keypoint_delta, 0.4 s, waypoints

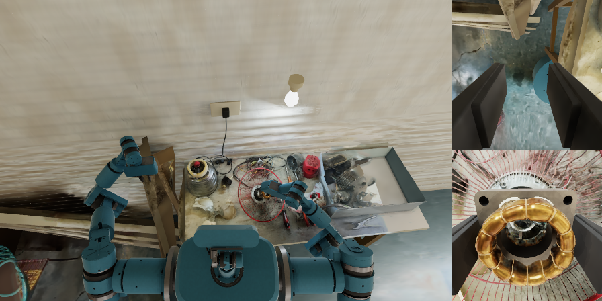R 194 1289 614, -36 88 33, 88 43 -18, 61. L -397 1157 626, 0 100 0, 99 1 11, 29. Camera 1405, -1 83 56, 100 1 0

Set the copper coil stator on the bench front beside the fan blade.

R490463459568544459501495475 L502500500496500501505500502
